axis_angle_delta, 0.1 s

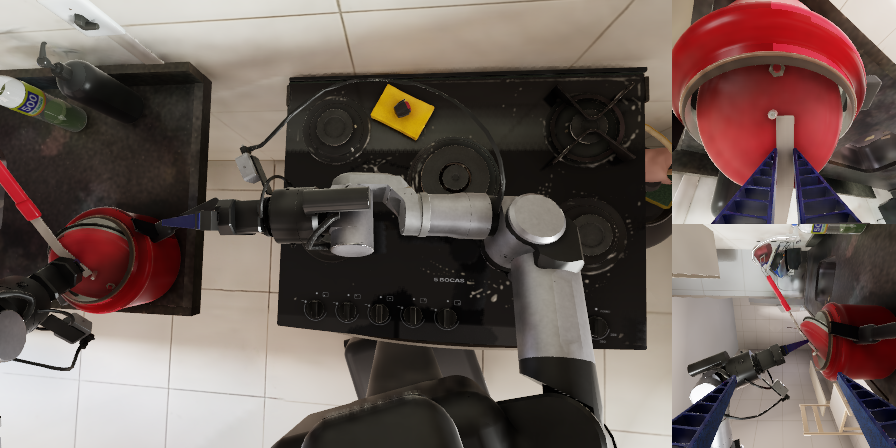R 436 218 266, 34 94 -1, 4 -3 -100, 103. L 446 497 200, 34 13 -93, -24 97 5, 18. Camera 280 -100 896, 11 12 -99, -31 -94 -15

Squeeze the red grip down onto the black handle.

right position: 0.0 0.0 0.0; gripper: 10.3
left position: -0.1 0.1 -0.3; rotation: -0.02 1.00 -0.04 0.3; gripper: 0.0
